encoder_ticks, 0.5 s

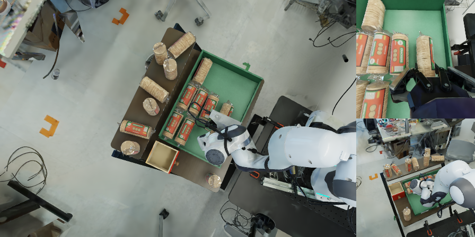R joints 5 34 6 -120 -56 136 -39, 542 17 41, 5 -51 -86, -99 -12 2, 54. Camera 655 237 1225, 6 -11 -99, -85 -52 0
2101,2436,2120,688,1415,3596,1599,54

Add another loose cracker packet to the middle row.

2115,2467,2113,746,1404,3561,1590,15
